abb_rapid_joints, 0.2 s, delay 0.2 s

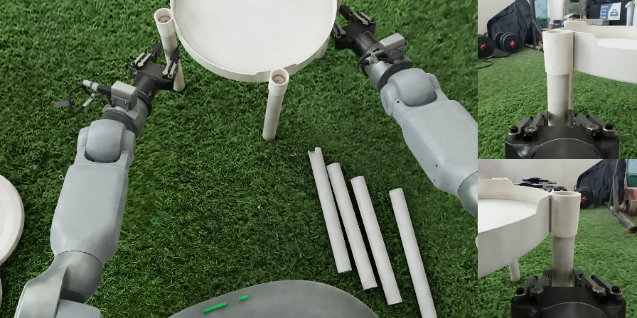R joints -29 58 -11 41 47 10 -11, 729 -359 189, 92 17 -34, 18 -98 0, 28. L joints 25 -86 0 -34 -14 -7 18, 731 -16 189, 77 -54 -34, -58 -82 -1, 28. Camera 119 8 1248, 30 -8 -95, -26 -96 0
T_ROB_R: MoveAbsJ [-28.6,58.0,-10.9,40.6,46.7,9.8,-11.0], vmax, fine, tool0;
T_ROB_R: g_MoveTo 27.7;
T_ROB_L: MoveAbsJ [25.3,-86.0,0.4,-33.6,-14.1,-6.8,18.1], vmax, fine, tool0;
T_ROB_L: g_MoveTo 27.9;

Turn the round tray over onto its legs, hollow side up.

T_ROB_R: MoveAbsJ [-28.5,58.0,-11.1,40.6,46.6,9.8,-10.8], vmax, fine, tool0;
T_ROB_R: g_MoveTo 0.0;
T_ROB_L: MoveAbsJ [25.3,-86.1,0.5,-33.3,-14.1,-7.1,18.0], vmax, fine, tool0;
T_ROB_L: g_MoveTo 59.6;
